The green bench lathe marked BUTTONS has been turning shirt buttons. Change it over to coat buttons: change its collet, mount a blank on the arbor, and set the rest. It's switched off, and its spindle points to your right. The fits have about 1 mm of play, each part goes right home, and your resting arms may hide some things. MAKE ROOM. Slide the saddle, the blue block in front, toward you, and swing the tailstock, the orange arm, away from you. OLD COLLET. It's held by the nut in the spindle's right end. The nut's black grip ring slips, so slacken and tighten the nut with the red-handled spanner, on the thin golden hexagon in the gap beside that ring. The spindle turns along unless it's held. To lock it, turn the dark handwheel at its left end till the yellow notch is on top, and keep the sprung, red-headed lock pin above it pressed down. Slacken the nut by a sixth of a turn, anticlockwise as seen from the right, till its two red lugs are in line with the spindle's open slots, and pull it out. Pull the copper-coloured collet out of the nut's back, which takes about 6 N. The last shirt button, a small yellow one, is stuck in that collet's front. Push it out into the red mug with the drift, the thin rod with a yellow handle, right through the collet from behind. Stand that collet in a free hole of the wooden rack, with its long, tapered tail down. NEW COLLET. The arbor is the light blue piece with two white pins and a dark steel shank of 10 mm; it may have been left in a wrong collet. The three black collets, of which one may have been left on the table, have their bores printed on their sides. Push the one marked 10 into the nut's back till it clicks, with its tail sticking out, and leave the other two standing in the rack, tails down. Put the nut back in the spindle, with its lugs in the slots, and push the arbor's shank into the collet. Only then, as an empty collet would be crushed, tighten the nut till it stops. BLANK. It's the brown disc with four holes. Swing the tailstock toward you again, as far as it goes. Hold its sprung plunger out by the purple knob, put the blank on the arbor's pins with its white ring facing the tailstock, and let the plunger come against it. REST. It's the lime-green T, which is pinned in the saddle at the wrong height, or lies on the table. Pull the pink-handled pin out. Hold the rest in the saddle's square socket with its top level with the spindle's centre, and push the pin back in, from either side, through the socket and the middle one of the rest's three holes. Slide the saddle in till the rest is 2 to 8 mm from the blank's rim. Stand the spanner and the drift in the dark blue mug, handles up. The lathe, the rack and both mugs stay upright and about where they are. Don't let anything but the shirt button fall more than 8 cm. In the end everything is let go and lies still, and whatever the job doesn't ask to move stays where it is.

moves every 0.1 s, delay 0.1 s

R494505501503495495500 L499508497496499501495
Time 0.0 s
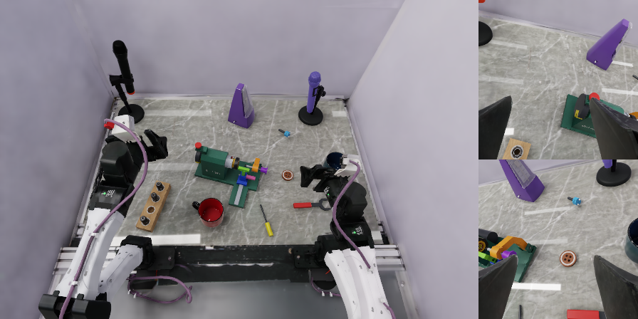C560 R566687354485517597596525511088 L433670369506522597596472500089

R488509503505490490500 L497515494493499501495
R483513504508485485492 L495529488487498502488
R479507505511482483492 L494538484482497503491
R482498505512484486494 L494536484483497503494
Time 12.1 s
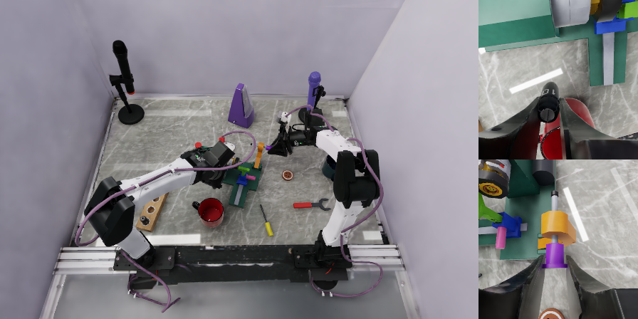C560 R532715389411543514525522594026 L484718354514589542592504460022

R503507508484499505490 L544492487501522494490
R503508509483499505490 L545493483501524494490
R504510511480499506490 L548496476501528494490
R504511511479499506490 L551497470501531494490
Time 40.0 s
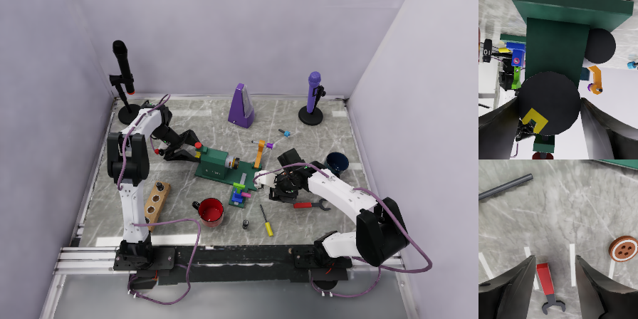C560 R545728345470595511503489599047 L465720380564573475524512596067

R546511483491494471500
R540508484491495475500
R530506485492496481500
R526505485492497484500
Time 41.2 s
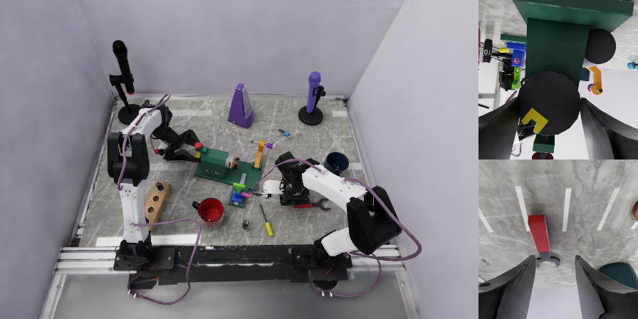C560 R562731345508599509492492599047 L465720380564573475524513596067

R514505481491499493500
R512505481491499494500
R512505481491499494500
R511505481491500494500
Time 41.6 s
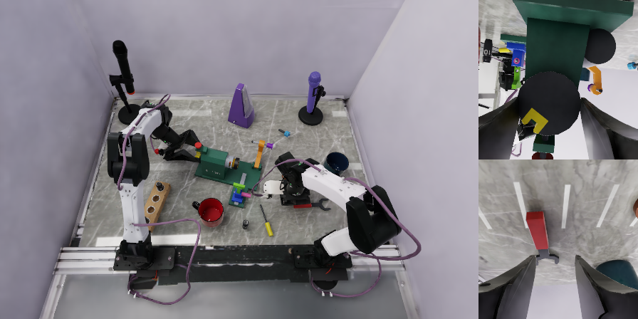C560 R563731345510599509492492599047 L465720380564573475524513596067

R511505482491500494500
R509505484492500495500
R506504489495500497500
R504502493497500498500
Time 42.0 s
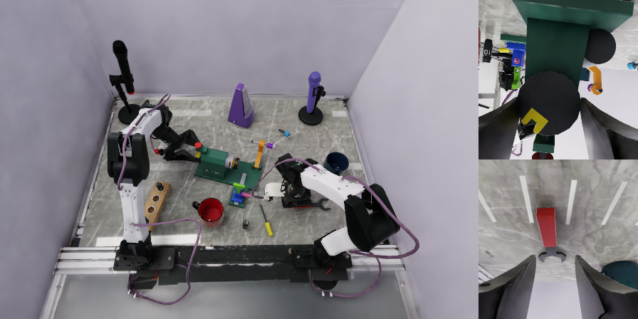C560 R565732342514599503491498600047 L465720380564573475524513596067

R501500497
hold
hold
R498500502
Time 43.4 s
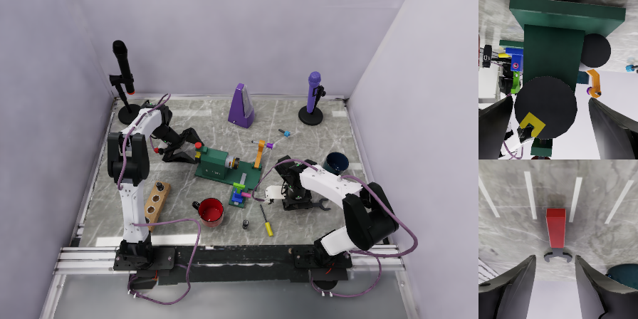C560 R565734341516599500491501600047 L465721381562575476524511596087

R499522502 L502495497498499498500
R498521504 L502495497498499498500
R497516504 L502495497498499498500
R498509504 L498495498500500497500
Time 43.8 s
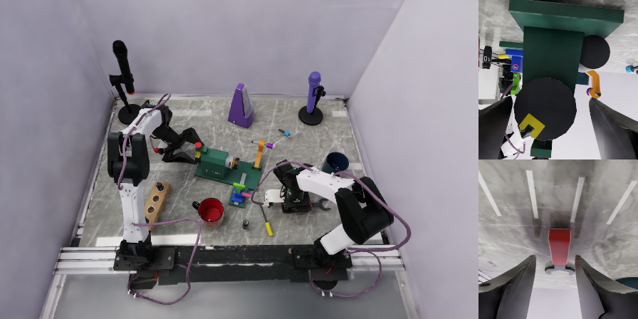C560 R566740340517599499491503600047 L465721381561575476524511596088

R498504504 L495495499502500497500
R499502503 L493495499503500497500
R499501501 L495495500510500495500
L495495500517499493500
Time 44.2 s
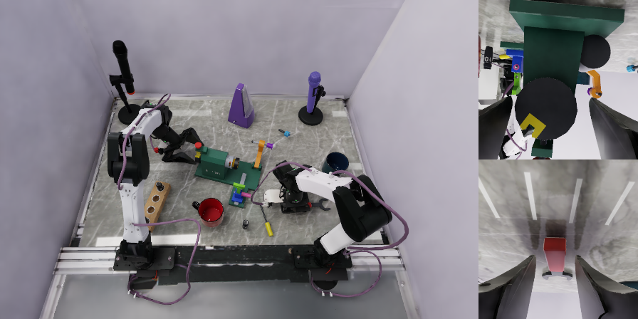C560 R565742341516599500491501600047 L464722381562575476525510596088

L497494501524499492500
L499488506530500491500
L500485512534500490500
L500487514534500490500
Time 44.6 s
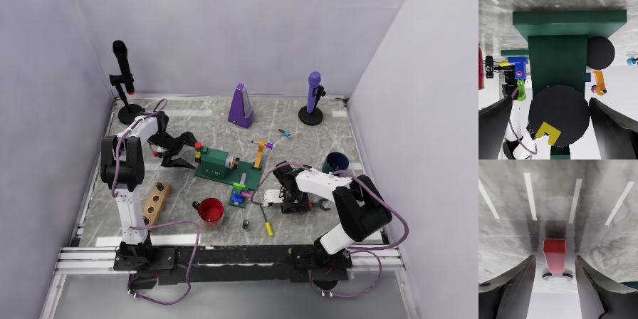C560 R565742341516599500491501600047 L463723378565575487525495597088

L500489513533500490500
L500488512534501490500
L500488511534501490500
L500487509533501491500
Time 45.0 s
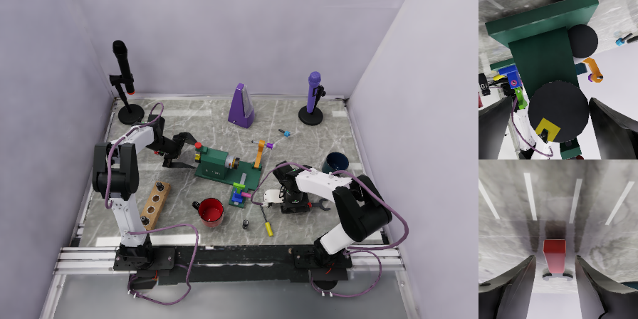C560 R565742341516599501491501600047 L464723380570571506523470593088

L502487508527501493495
L505488506520501495495
L508488504514502496500
L507489502510502496500
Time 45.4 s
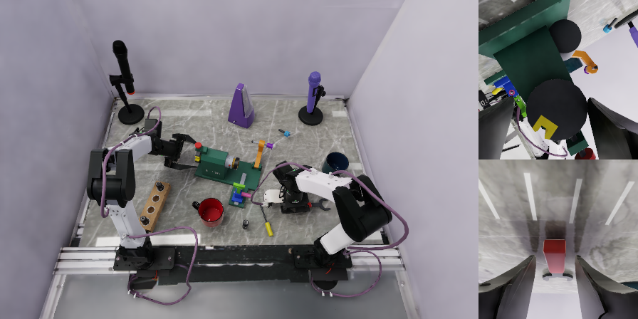C560 R565742341516599501491501600047 L464722381573565520521451585084

L506489501508501496500
L505489501507501496500
L505489500507501497500
L505488500507501497500
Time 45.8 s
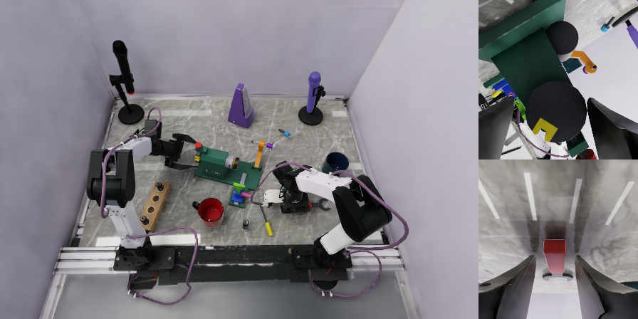C560 R565742341516599501491501600047 L464723382573564521520449584084

L505488500506501497500
L504489500505501497500
L503493501504501498500
L501498500
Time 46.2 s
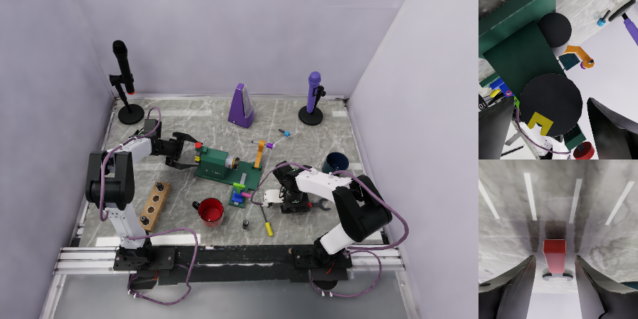C560 R565742341516599501491501600047 L465720382575562524520445581084

hold
hold
hold
hold
R500500500500500499460 L500501500499500500485
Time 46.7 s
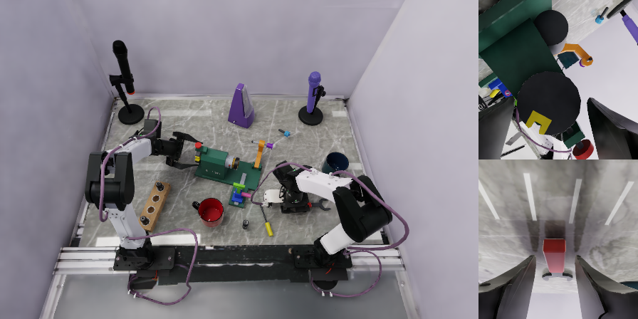C560 R565742341516599501491501600047 L466719382576561525519443580084

R500500500500500499460 L500501500499500500485
R501500500500500499466 L500501500499500500475
R501501500500500500483 L500501500499500500484
R501501500500500500483 L500501500500500500487
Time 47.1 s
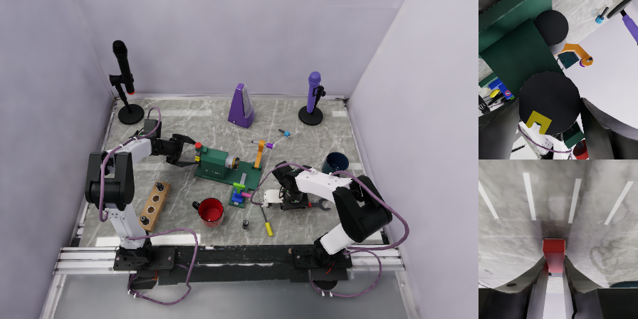C560 R565742341516599501491500600018 L466719382576561525520443580067

R501501500500500500483 L500501500499500500487
L500501500500500500487
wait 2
L500501499492500502490
L500501499484500504490
R500493500 L499501498477500506490
R500486500 L499502497473500507490
R499472500 L499502497473500507490
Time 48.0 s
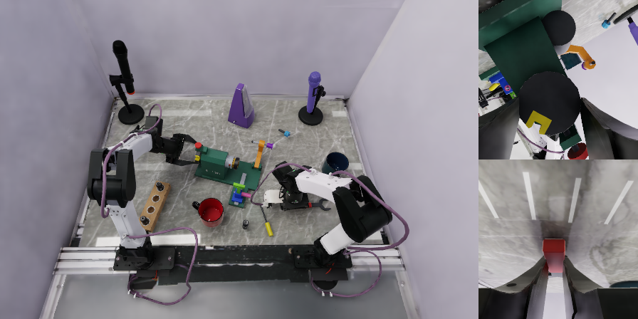C560 R565742341516599501491500600018 L466720382574566516521455587067

R498460502500501501490 L499501497472500508490
R490460507501503505490 L499501497472500508490
R485466510502506509490 L499501497472500508490
R480477509502508512490 L499501497473500508490
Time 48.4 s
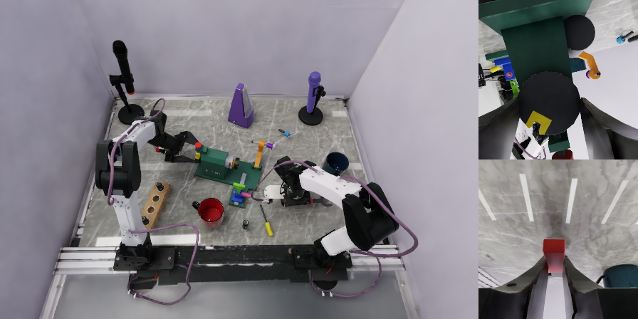C560 R564733343514599505491497600019 L465720381570572497523482595067

R477482510502510514490 L499501497474500509490
R473482513504510516490 L499501497474500509490
R470481517505511518490 L499501497474501509490
R469480518506511519490 L499501498481501507490
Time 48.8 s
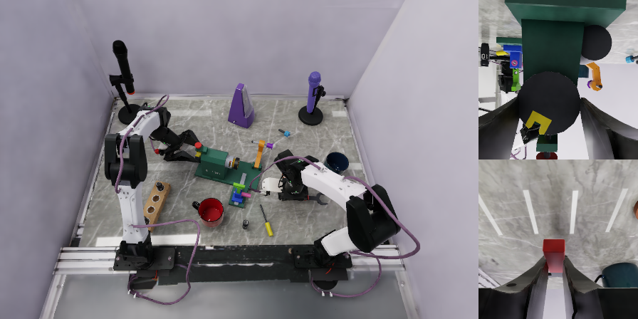C560 R559730345505600506499494600019 L465720380565573477524509597067

R468479520506511520490 L499501498489501505490
R466478522507511521490 L499501499496501503522
R464476524508510522490 L500501500499501502522
R463475525508510523490 L500501500499501502520
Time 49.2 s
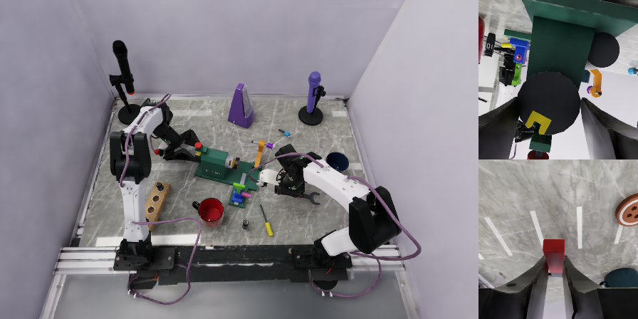C560 R553727347492599508510492599019 L465720380563572469523520595078

R462473526508509524490 L499502500
R461471527508509524490 L498502500498500502500
R460469528508508525490 L497503498497500502500
R459467528508508525490 L489504498497500502500
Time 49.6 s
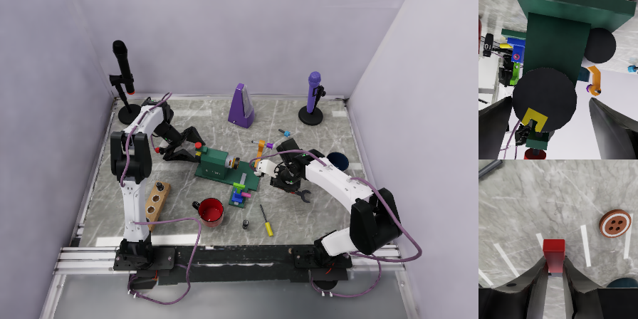C560 R546724351478597514520491598019 L466719381563572470524519595088

R459465529508507526490 L482503500497500502500
R458463529508506526490 L480502502503500500500
R458461529508506527490 L480500503509500499500
R458458529508505527490 L484500502517500497500
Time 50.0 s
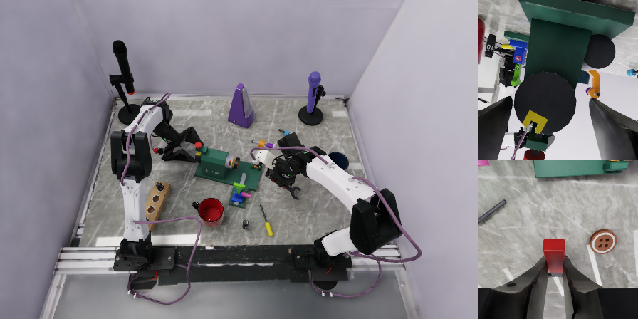C560 R539719356463591519529492595019 L464720381562572469523521595088

R458457529508504527490 L490499500523501495500
R458454529508503527490 L494492503530501494500
R457453529508502528490 L496487509536501492500
R458451529507501528490 L497487513537500491500
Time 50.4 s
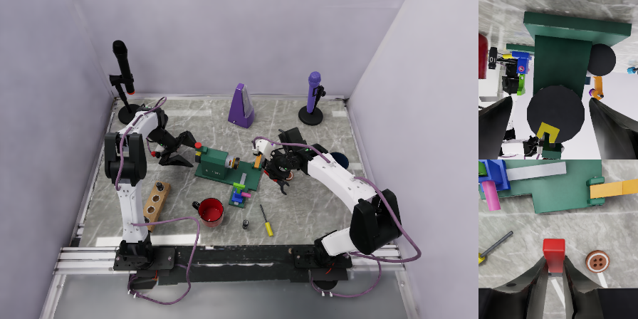C560 R531713361449583524536496593019 L461723378563574478524509597088

R458450528507500528490 L498489514537500489500
R458449528507499528490 L499489514537500489500
R458450527507498528490 L499488514538501489500
R459450525506497527490 L499486514531501491500
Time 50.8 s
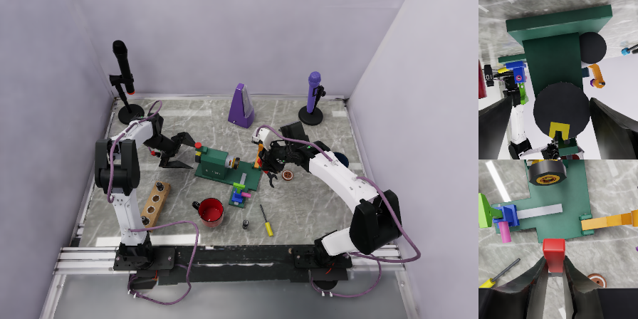C560 R523705365435571528539500592019 L461723378568573497524483596088

R461450524506497527490 L499484515524501493500
R462447524506495526490 L504485512517501494500
R463446523506494526490 L509488505512501495500
R464445522507493525490 L513488500510501496500
